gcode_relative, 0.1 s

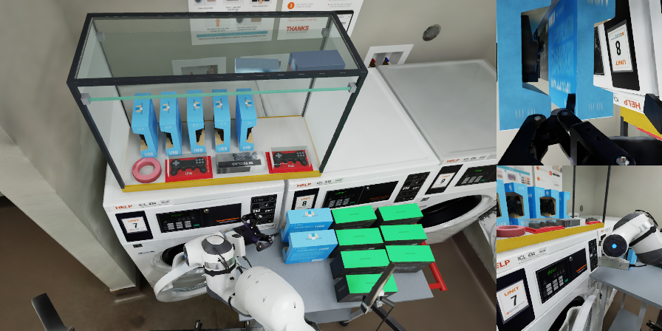R 488 -197 -46, 40 -88 -26, 91 42 0, 71. Camera 4 -12 1028, 58 -8 -81, -5 -100 7

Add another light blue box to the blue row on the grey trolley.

G91 G1 X11.4 Y4.6 Z15.3 A-0.3 B-0.3 C4.0 S71.0
